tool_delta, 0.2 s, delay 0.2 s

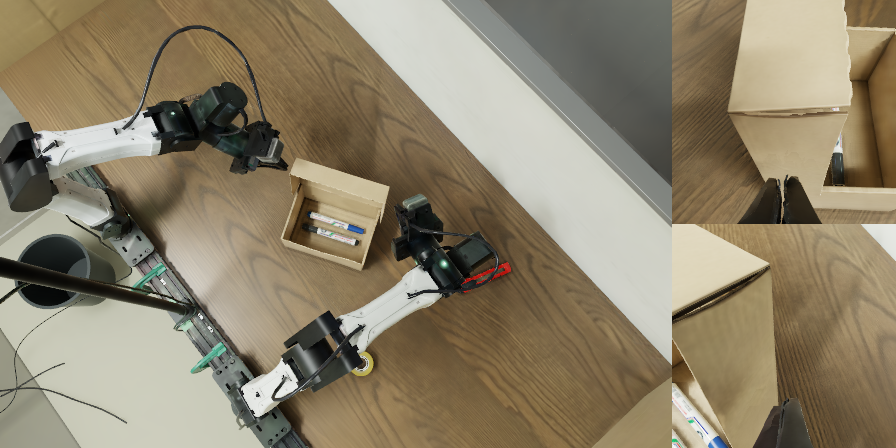R 130 1028 266, -39 44 81, 91 3 42, 0. L -110 1015 358, 78 58 -25, -30 -1 -95, 0. Camera 1225, 0 97 23, 100 0 0

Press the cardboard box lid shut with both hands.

R512485505501499497500 L506495515500499499500
